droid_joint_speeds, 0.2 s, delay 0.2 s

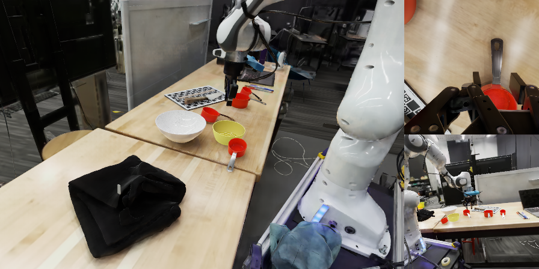R joints -8 7 -16 -133 4 140 -71, 470 -211 84, 0 1 -100, -68 73 1, 42. Camera 35 587 469, 48 -70 -53, -79 -61 8

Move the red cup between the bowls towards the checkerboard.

[0.03, 0.02, 0.01, -0.01, -0.07, 0.00, 0.08, 0.53]
